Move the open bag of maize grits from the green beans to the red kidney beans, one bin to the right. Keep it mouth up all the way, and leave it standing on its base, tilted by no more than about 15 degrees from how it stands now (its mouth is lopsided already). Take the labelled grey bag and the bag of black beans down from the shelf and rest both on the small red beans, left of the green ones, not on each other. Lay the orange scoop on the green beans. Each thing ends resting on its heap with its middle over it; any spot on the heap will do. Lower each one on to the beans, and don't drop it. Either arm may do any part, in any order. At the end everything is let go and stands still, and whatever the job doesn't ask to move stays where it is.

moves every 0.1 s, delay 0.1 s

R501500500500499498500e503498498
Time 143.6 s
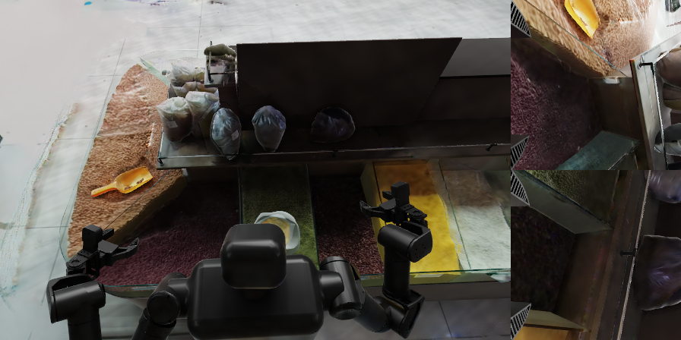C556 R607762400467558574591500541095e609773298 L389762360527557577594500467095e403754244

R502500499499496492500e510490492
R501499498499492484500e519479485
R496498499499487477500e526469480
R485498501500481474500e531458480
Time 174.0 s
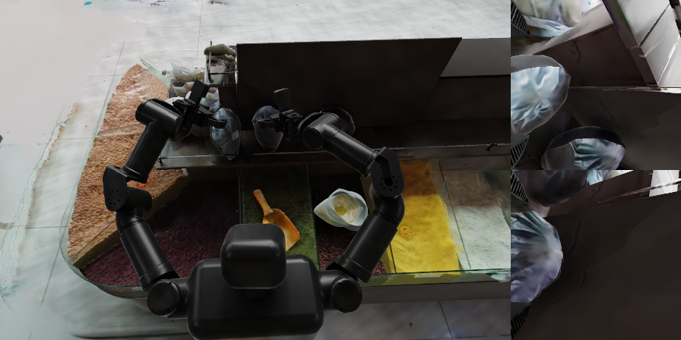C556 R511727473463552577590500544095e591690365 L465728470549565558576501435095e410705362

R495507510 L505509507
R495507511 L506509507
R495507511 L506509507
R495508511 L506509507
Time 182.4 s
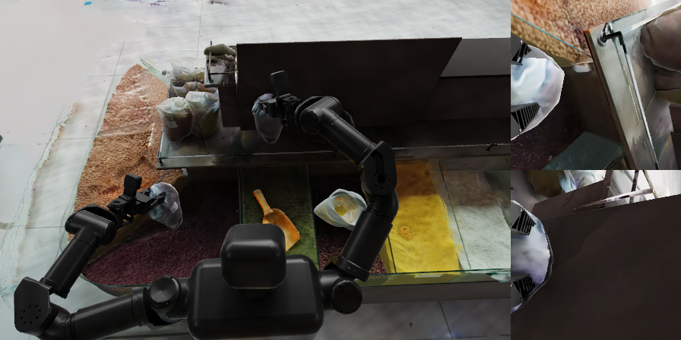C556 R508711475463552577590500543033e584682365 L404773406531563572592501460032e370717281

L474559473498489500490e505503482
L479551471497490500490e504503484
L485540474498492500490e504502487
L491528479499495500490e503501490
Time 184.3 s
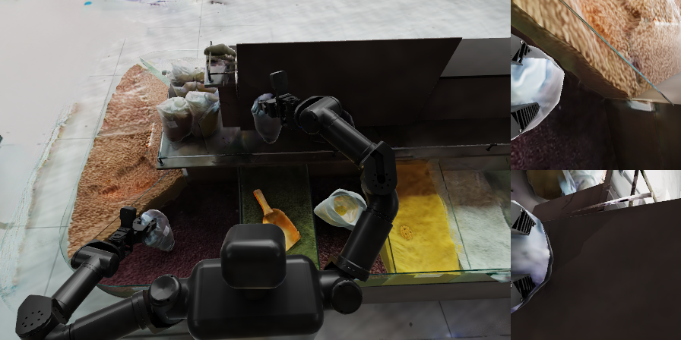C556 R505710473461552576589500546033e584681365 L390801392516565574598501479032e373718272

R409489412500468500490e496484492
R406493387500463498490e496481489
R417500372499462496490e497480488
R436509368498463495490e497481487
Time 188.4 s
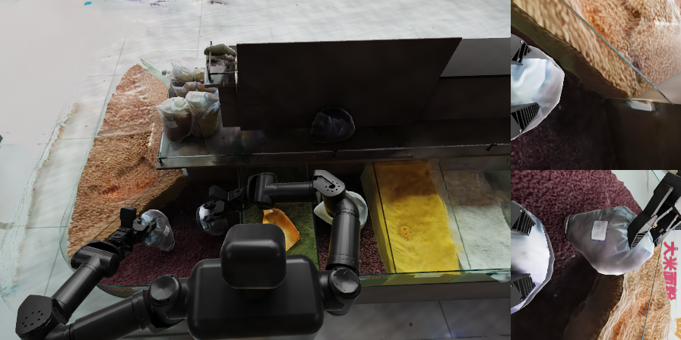C556 R443801396422562495494500600033e567730377 L390801392516565574598501479032e373718272

hold
hold
R500505501 L500504500
R500510500 L500509499500499500490
R501514500 L499513499
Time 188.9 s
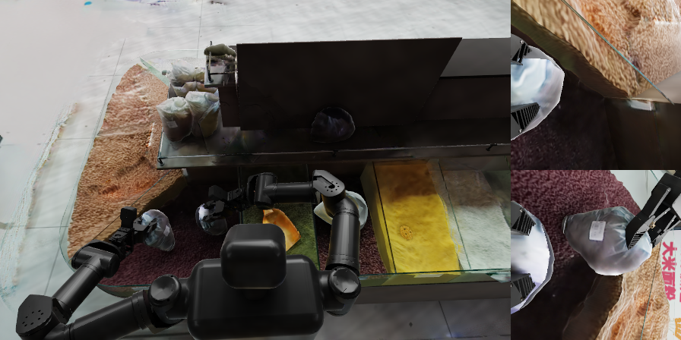C556 R443801396421561495494500600033e566730377 L391802392516565575598501479032e373718272

R502516499 L498513499
R501510500501500500540 L499508499499499500540
R501505499500500500540 L498506497499499500540
R501502499500501499540 L498505496498500500540
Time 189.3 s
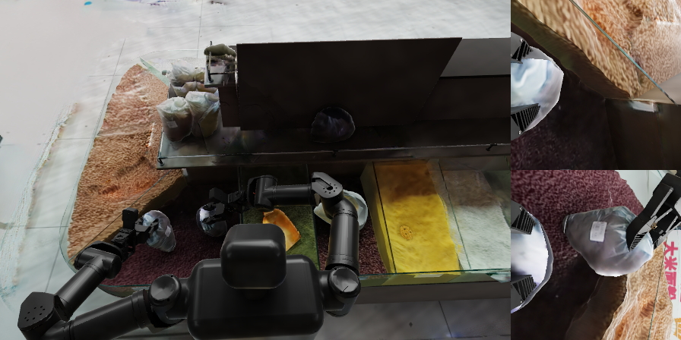C556 R442804396420560496494499600045e566732376 L391804393515564576598501479045e372719274

R505509500500501497540 L497507495498500501540
R506510498499500497527 L496507495498499501527
R506512498499500497516 L497507495498499500516
R505509499500500498506 L498505496498500500506
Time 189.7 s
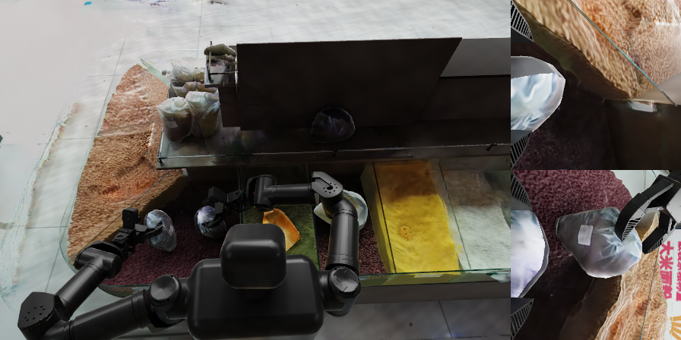C556 R442803396420560496494499600091e566732376 L391804393515564576598501480091e372719274

R503506499 L499503497
R502503500 L499502499
R501502500
hold
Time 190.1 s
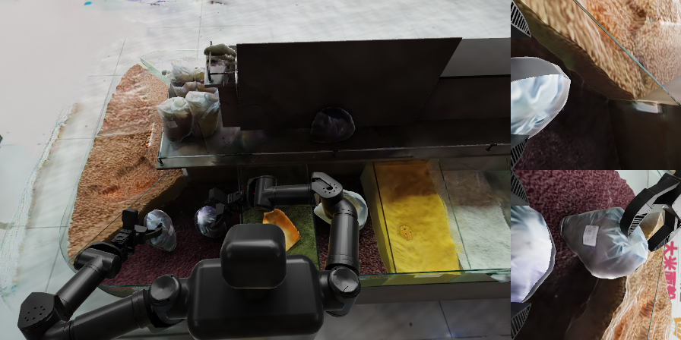C556 R442805396421561496494499600095e566732376 L390805392515565575598501480095e372719274

R504497500 L500496497
R507492501 L499492494
R508489501 L499488493
R507488500 L499488493
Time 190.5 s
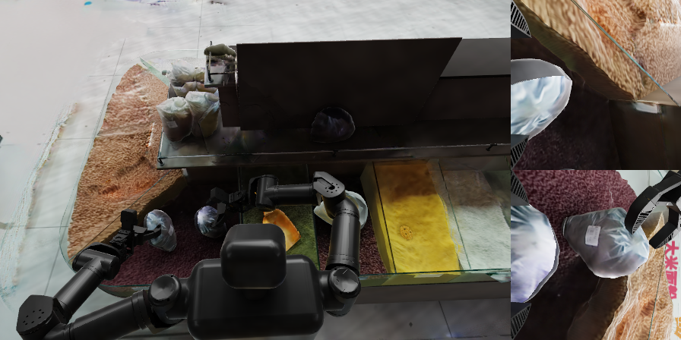C556 R444804396421562496494499600095e567731376 L390804390515565574598501480095e373718272

R506487500 L499488493
R506487500 L499489493
R506486500e510497499 L500488494
R506487500e510498499 L500488494
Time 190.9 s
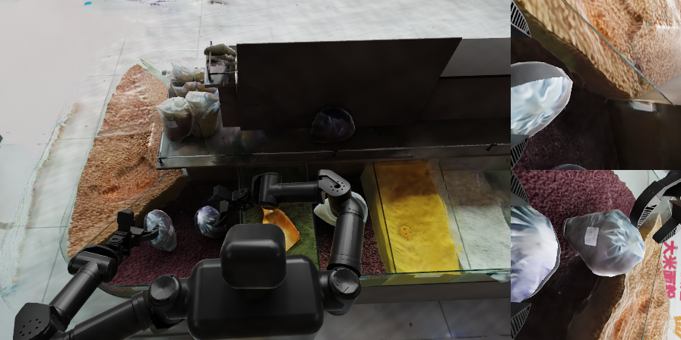C556 R448800396421562496495499600095e571728376 L389799387515565574598501480095e375717267

R505486500 L500488494
R506487499 L499488494
R505485500 L499487495
R505486500 L499487495
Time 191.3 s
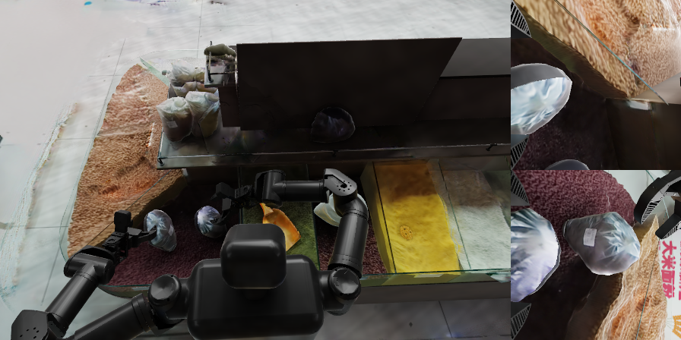C556 R450795397421562496495499600095e575727376 L389794384515565574598501480095e377715263

R505486500 L500487495
R505486500 L500488495
R504486500 L500488495
R505486500 L499488495
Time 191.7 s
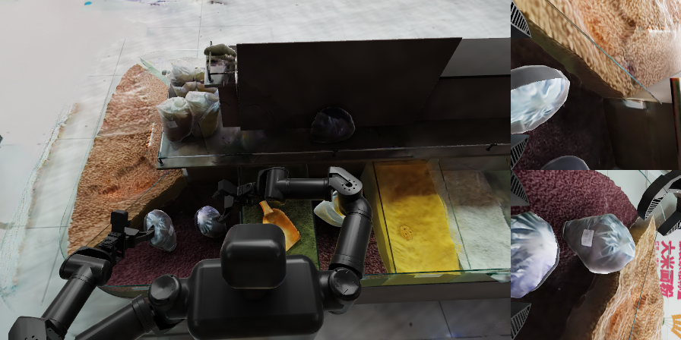C556 R453791397421562496495499600095e578724375 L388790382515565574598501480095e379713259

R505486500 L499487495
R505486499 L500487495
R502490499 L500492497
R500495499 L500497499
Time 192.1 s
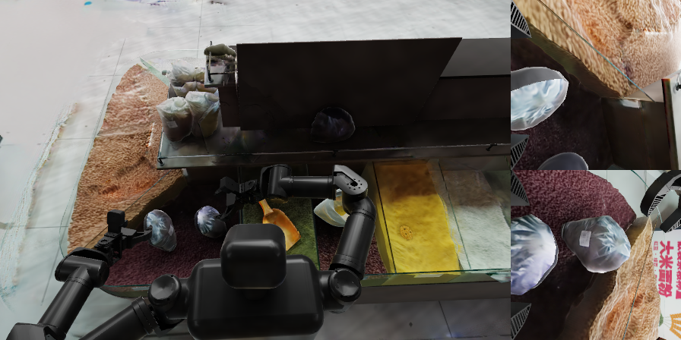C556 R455786397421562496495499600095e580721375 L388785380515565575598501480095e380712256

R499498499
R499498499
R499498499
hold
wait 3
